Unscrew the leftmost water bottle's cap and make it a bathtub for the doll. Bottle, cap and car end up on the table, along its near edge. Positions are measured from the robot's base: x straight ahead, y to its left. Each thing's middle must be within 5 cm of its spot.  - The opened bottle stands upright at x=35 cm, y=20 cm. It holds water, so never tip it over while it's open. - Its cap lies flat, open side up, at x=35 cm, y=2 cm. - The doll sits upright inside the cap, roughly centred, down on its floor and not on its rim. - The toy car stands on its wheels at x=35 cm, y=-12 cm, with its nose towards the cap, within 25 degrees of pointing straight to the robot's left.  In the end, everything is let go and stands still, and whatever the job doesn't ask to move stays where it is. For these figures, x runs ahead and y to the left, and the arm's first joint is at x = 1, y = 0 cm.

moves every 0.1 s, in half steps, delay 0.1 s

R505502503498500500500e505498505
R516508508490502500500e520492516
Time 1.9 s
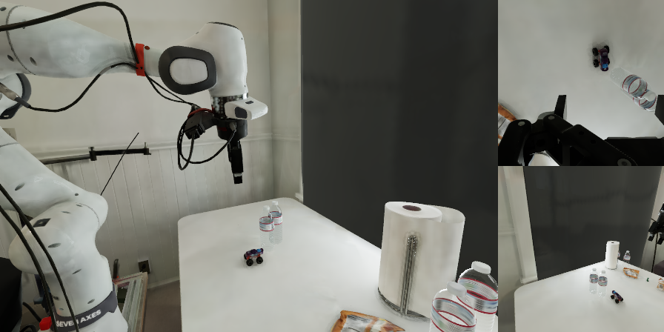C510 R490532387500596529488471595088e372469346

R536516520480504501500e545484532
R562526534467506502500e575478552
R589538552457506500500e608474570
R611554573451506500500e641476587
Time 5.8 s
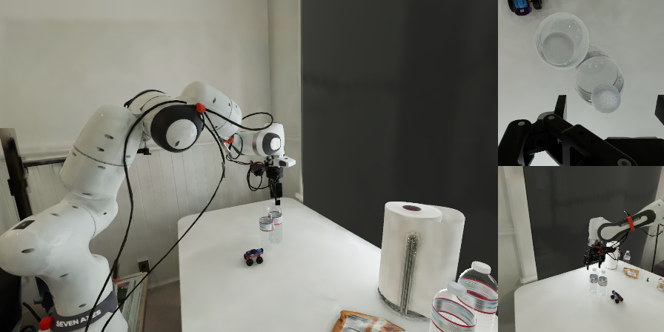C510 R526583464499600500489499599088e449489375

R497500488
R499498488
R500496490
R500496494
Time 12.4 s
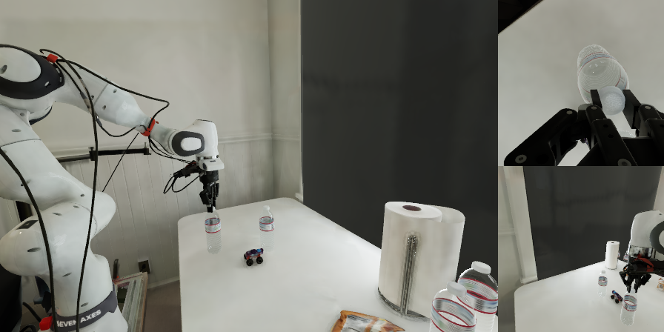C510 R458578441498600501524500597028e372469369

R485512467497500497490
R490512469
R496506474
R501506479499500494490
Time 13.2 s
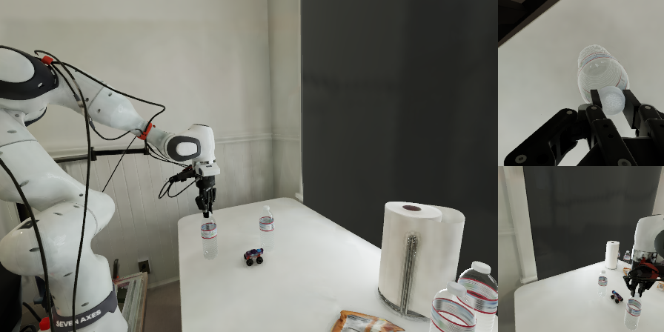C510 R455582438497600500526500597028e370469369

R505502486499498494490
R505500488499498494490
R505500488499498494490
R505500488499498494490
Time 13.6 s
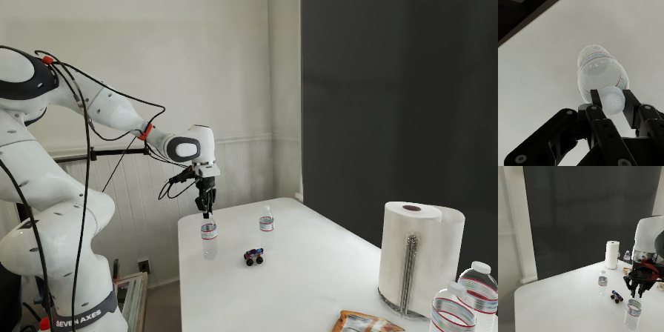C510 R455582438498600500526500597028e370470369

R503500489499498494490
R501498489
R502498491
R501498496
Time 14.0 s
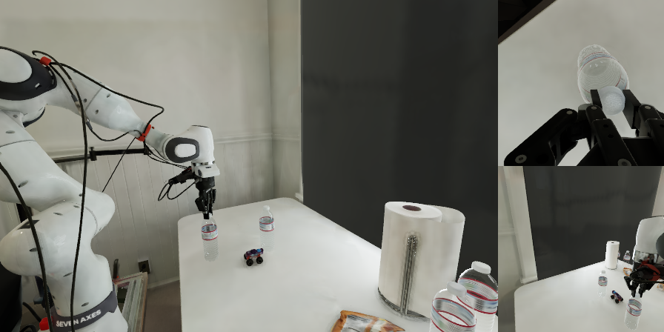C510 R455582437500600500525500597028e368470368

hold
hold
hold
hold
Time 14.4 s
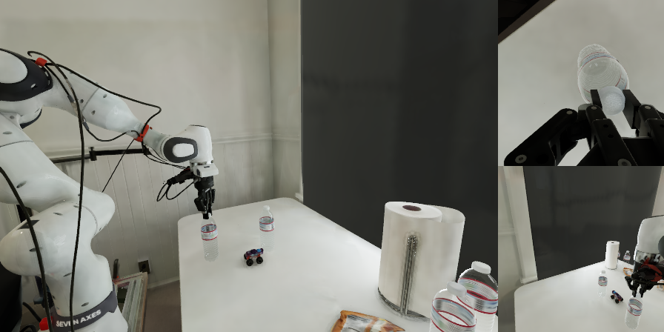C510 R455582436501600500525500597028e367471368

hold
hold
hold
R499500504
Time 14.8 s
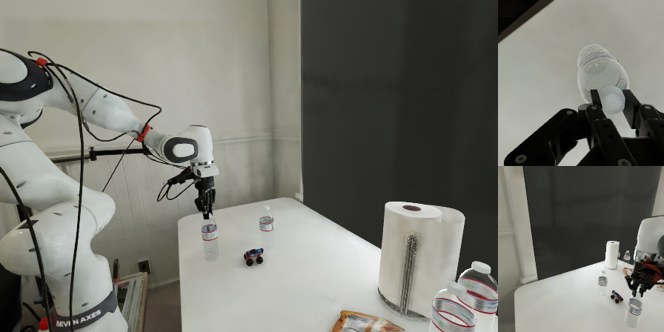C510 R456582436501600500525500597028e367470369

R499500504
R493520498499500504490
R485540491496500507490
R482550486496500509490
R481552482494500510490
R477550481497456511490
R477550481497412511490
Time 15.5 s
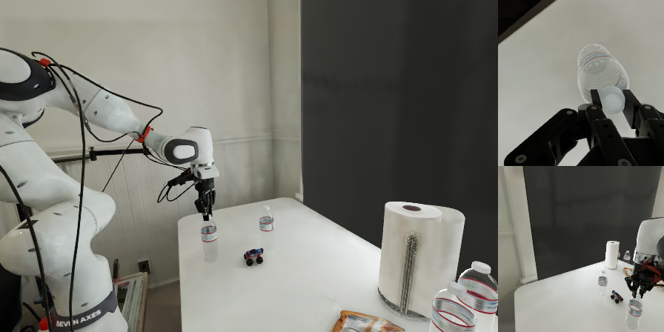C510 R455584436500600499523501597028e368470369

R477550483497378511490
R479550483497362511490
R479550483499354511490
R479550483499352511490
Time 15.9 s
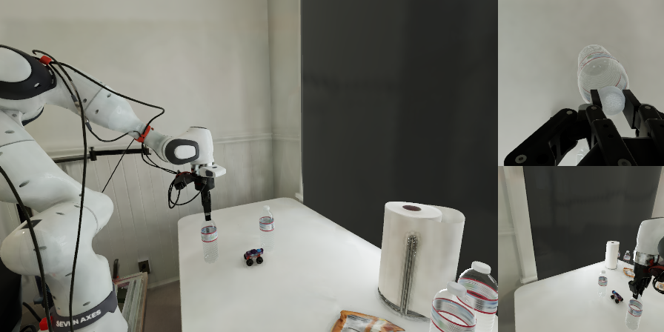C510 R455584436499600500466500594028e371469367

R479550483499350511490
R477550483496350509490
R488528493497376503490
R499506502500404498490
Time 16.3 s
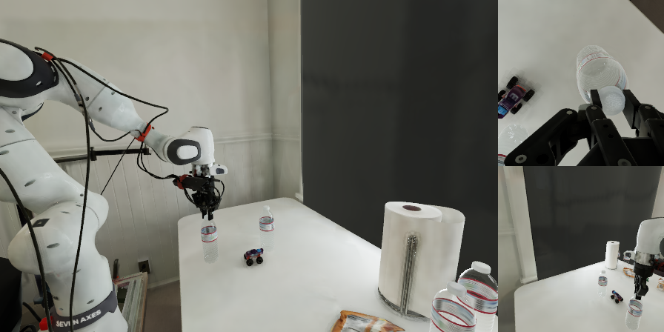C510 R455584436499600500411498546028e375467363

R500506502500402498490
R498508499498388499490
R499512496496374499490
R499514496496368501490
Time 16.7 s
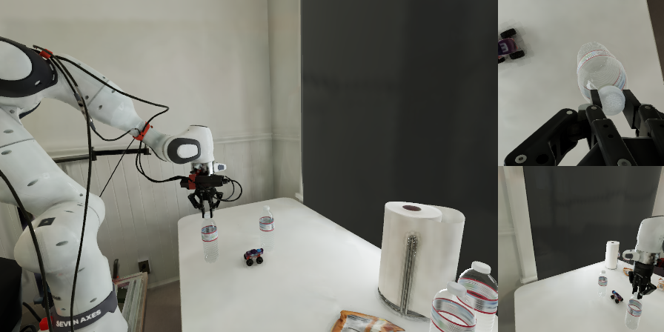C510 R455582436500600502401500486028e377467359

R499516496496364501490
R499518496496364501490
R500516500496404501490
R502512501496442499490
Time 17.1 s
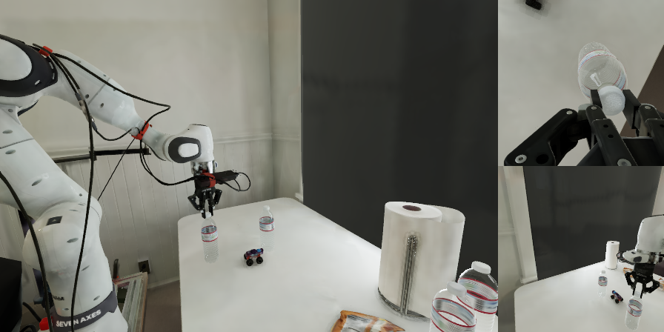C510 R455581436500600502425501434028e380466357

R502512501496472499540
R502514500496486499540
R501516498499492504540
R501516496502494510531
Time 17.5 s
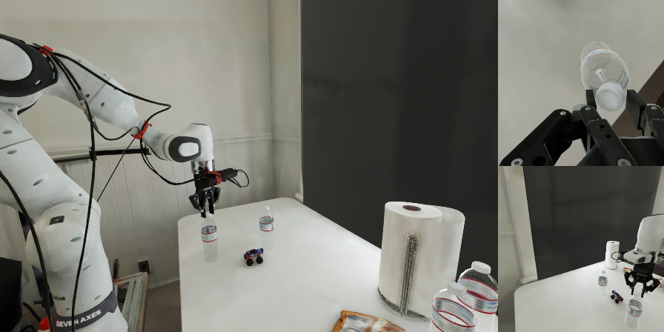C510 R455581437500600503437502423046e381466356

R501516496512496522522
R497514497521498534513
R493514498525498543500
R491514496529498549500
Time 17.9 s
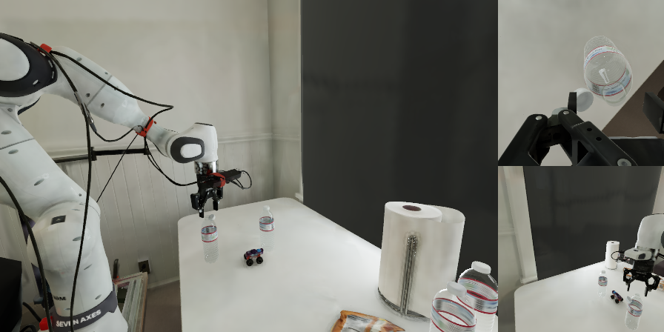C510 R457580437493599511437504422069e383466355

R487512499529496550500
R485512499529496550500
R486512501529494550500
R486512501530494552500
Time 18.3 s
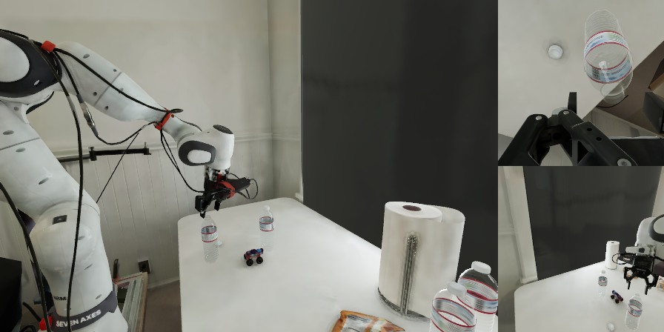C510 R457579436473592528436505423069e389465355

R486512501530494552500
R488512501528494553500
R490512500528494553500
R494512500528494553500
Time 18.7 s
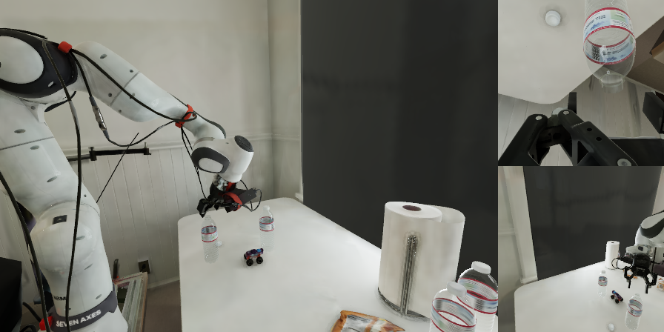C510 R456577436451575545437504423069e399466358

R495514497530496552500
R497516495530496552500
R495520495530496552500
R493524496530494552500
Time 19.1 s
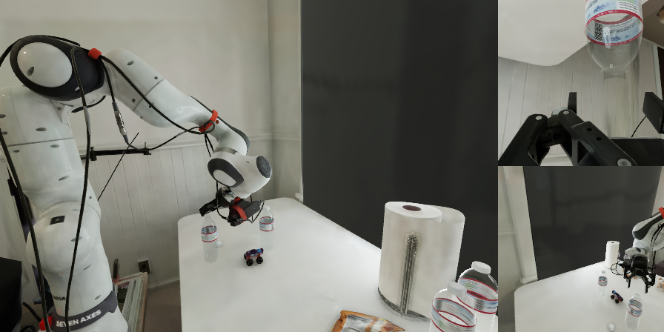C510 R456576437438556555436505423069e410467363

R489528499530494554500
R489532499530494554500
R489534499530494554500
R491534496530494554500
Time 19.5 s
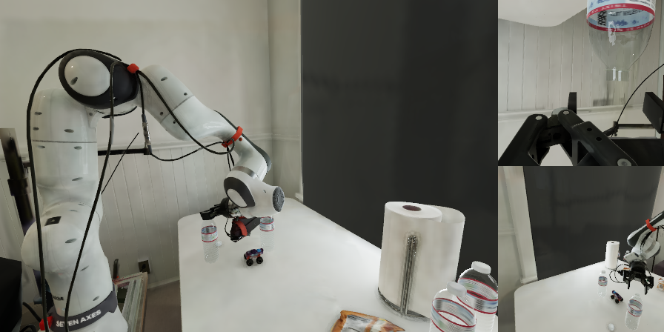C510 R455577438427526563436505423069e426473370

R491532496528492553500
R491530496528492553500
R489528497521492544500
R489526497517492535500e583570510
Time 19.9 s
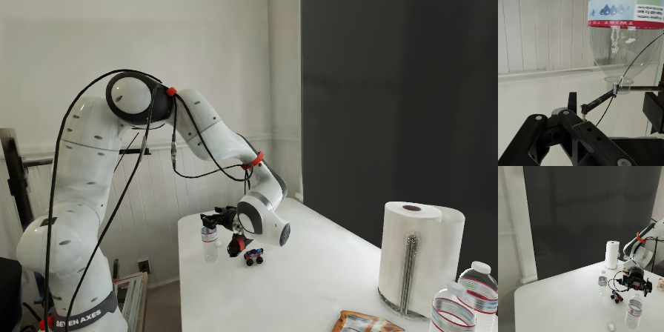C510 R455578438424503565435504424069e439481375

R488520495508492525500e556548502
R490512494502492518500
R490506492499492515500
R485506491497492511500
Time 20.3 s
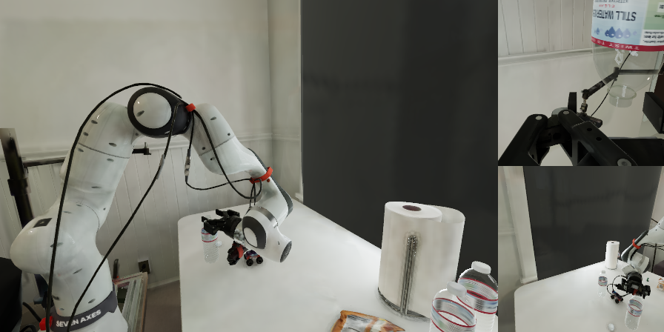C510 R456580439424492564435504424069e447487375

R482508492497492511500
R483510490494492510500
R485510491494494510500
R489508490493494506500
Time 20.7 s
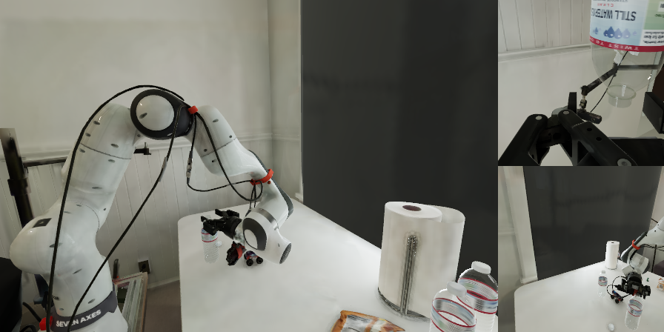C510 R455580438423489563436502423069e448488376

R494504493495496503500
R499500496
hold
hold
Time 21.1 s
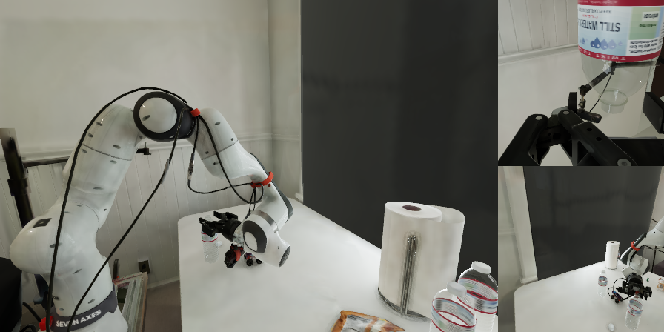C510 R454581438422489562438499422069e449489376

hold
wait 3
R498492500497500495500
R497488503493500489500
R495472505485500479500
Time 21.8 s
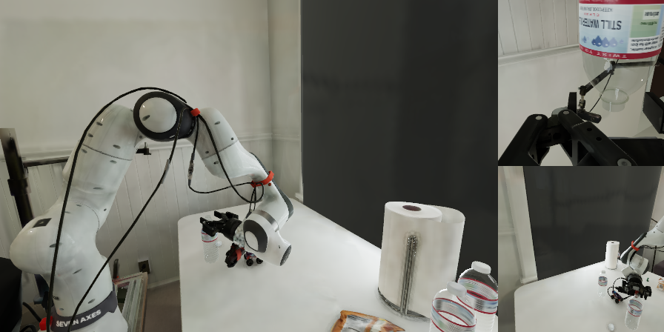C510 R454581438422489562438499421069e448489376

R492460508476502469500
R488450511469502458500
R483442513466502453500
R479446514468498452487
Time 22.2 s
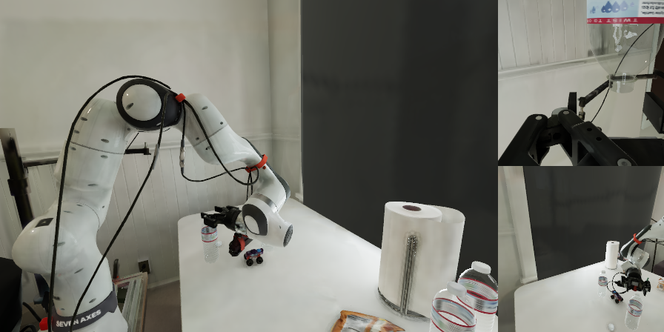C510 R455575439420508560440499420069e438480374

R477456516470494454487
R478474520477482456489
R481490523480474462500
R487502530483468463500
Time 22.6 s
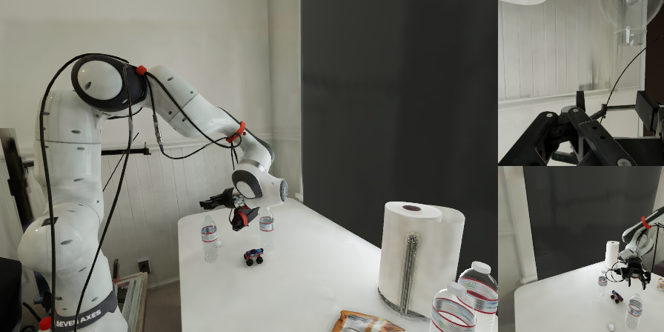C510 R453567441419529552446501416055e425472371

R495506536485464465500
R501506539485460467500
R506504540487460466500
R511508543488458468500
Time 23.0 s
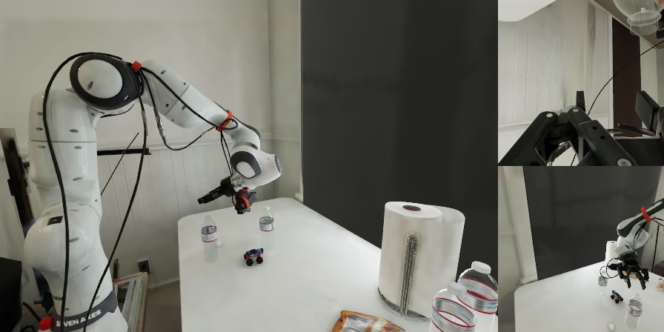C510 R450566445417546532465501406055e420471372

R514514546491458471500
R517532551493456479500
R518546555497452486500
R520558557499450494500
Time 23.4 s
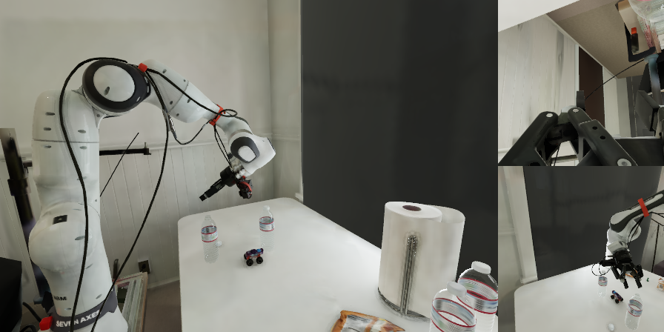C510 R450567450421561508489499401055e422473379

R521566559500446502500e594574582
R522572556503444505500e599588585
R525576558504442509500
R527584551505448511500
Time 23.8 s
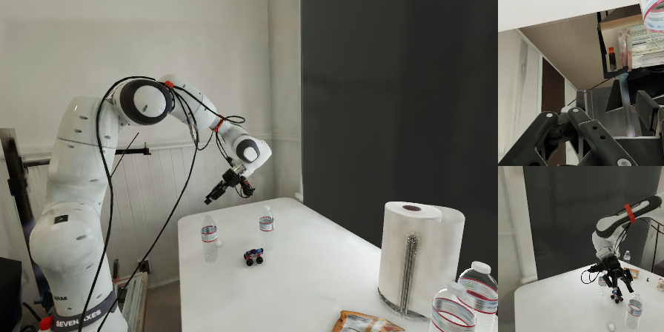C510 R451576457423563485516496401055e431481389

R528592545505454511500
R524592539505462511500
R518594533507468511500e567596553
R515596529507472511500e562594542
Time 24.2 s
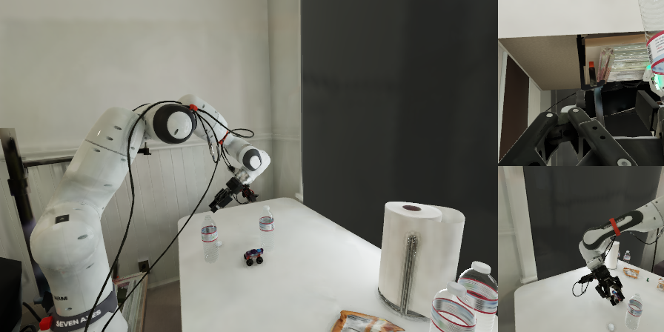C510 R454588461427561470535495406055e440493398

R513598526507474511500
R511602520507482511500
R508604517509488510500
R506598515508492508500e549572508
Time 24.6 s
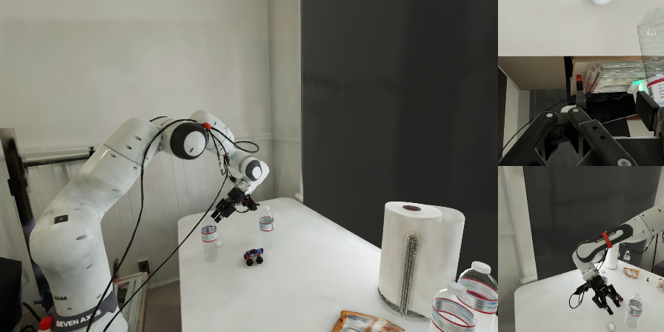C510 R455600462429559462543495410055e445502403

R502582516510494506500e545560499
R500568518510498506500
R499558519510502506500
R499550519507502504500
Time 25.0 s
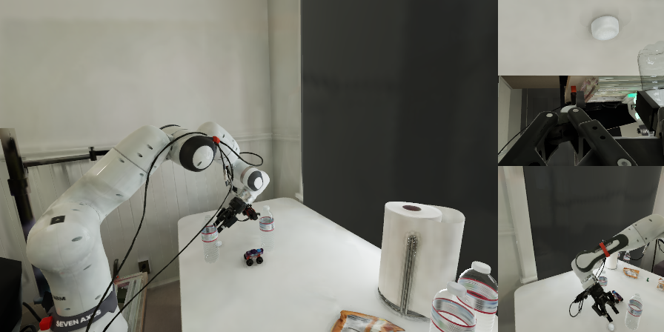C510 R456611461429558460547496412055e450510404

R496546517507502504500
R494542518507502504500e530534488
R494538518507502504500e531534484
R494532518507502504500
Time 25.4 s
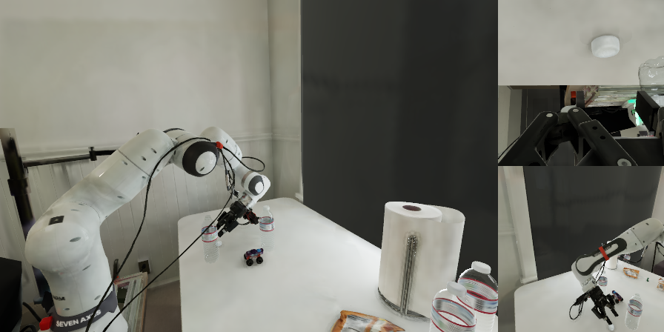C510 R456616461430558459548496412055e452513404

R496532517507504504500
R494532518507504502500
R492532518507504502500
R490526519507502502500e520524489
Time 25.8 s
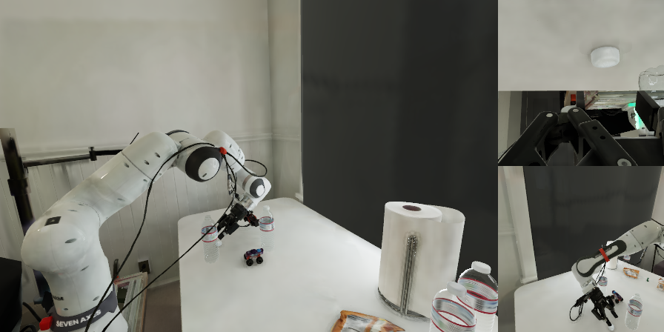C510 R457618461429558460547497412055e454515403

R490520519507502502500e520522489
R490516519507504504500
R492514518507504504500
R494514516507504504500
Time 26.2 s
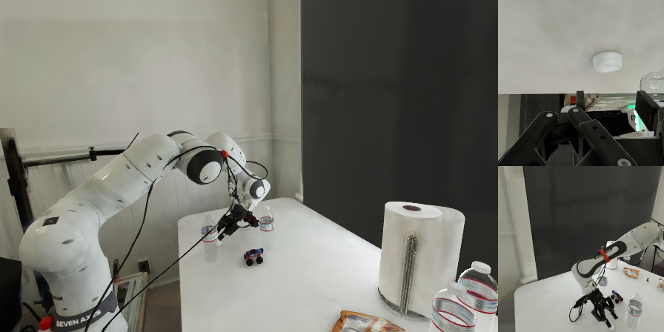C510 R456619461429558460547497412055e456516402

R492514516505504503500
R493514514
R494510510
R497506505
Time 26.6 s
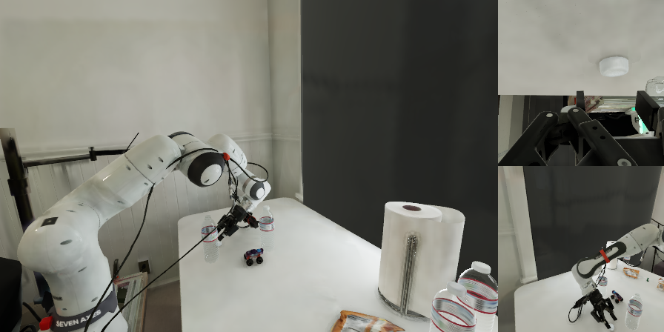C510 R456621463428558462546499411055e457517401

R500500502
hold
R502496500
hold
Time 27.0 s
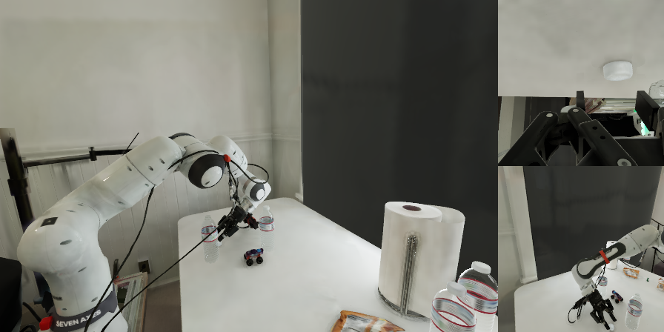C510 R456621464428559463546500411055e457518401

hold
R498498499
R498498499
R497498497
R499498496
R499498496
R499498496
R499498496
R499498496
R499498496
R499498496
R499498496
R500510494e500502500
R502536485e504512501
R503548481e505516503
R504546484e505516503
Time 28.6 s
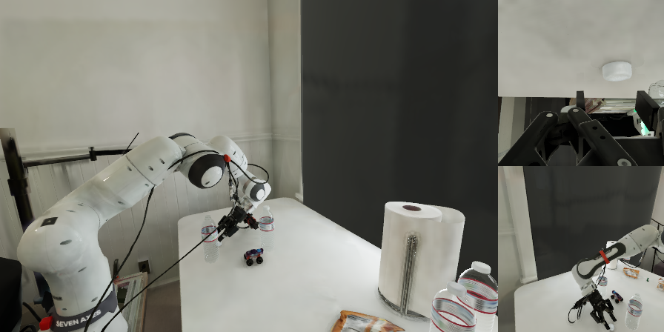C510 R456623462428558462546499411055e457519401

R506538492
R506526500
R507518504506498499500
R507514504506498499500
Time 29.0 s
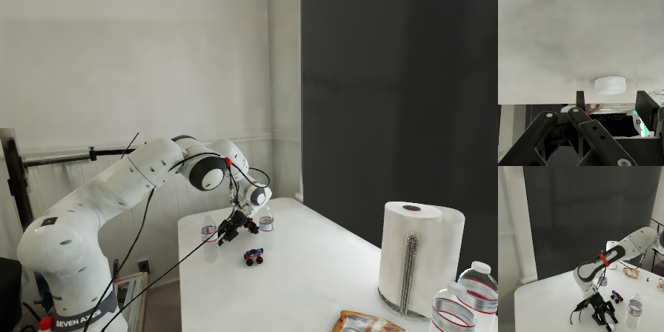C510 R455626461427557462545498411055e458520401

R507514504506498499500
R507514502506496499500
R504512501
R502508500
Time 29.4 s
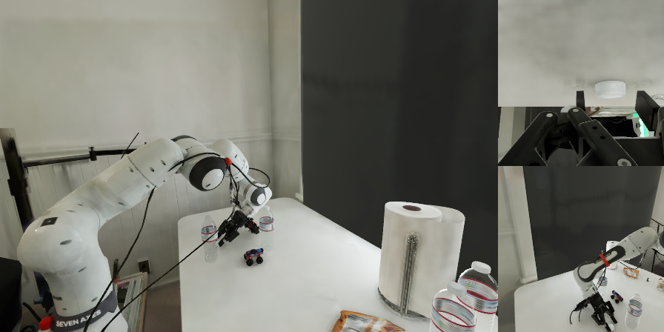C510 R456627461428558463546500411055e458520401

R500504500
hold
hold
hold
